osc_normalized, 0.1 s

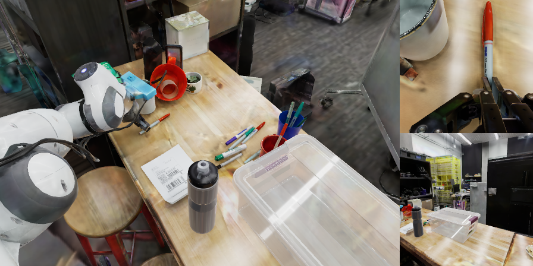R 406 704 15, 41 8 -91, 20 -98 0, 9. Camera 159 -11 772, 38 57 -73, 83 -55 0

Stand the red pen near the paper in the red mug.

[0.000, 0.000, 0.000, 0.000, 0.000, 0.000, 1.00]
